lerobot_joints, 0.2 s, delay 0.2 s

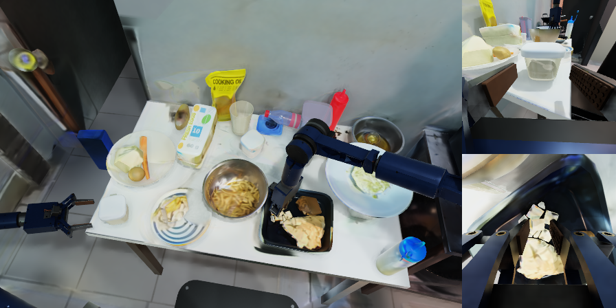R joints -5 79 -57 95 71 4, 436 -95 39, 1 0 -100, 82 -57 1, 31. L joints 71 30 -49 146 93 154, 320 497 49, 34 -92 -20, -94 -35 -1, 73. Camera 17 -1 931, 56 9 -82, 16 -99 0
{"right_j1.pos": -5.1, "right_j2.pos": 79.3, "right_j3.pos": -57.2, "right_j4.pos": 94.8, "right_j5.pos": 71.4, "right_j6.pos": 4.3, "right_grip.pos": 41, "left_j1.pos": 71.4, "left_j2.pos": 30.5, "left_j3.pos": -49.1, "left_j4.pos": 146.0, "left_j5.pos": 92.6, "left_j6.pos": 153.5, "left_grip.pos": 97}

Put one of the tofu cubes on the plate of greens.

{"right_j1.pos": -5.8, "right_j2.pos": 79.8, "right_j3.pos": -56.7, "right_j4.pos": 94.3, "right_j5.pos": 70.9, "right_j6.pos": 4.2, "right_grip.pos": 41, "left_j1.pos": 71.4, "left_j2.pos": 30.5, "left_j3.pos": -49.1, "left_j4.pos": 146.0, "left_j5.pos": 92.6, "left_j6.pos": 153.5, "left_grip.pos": 100}
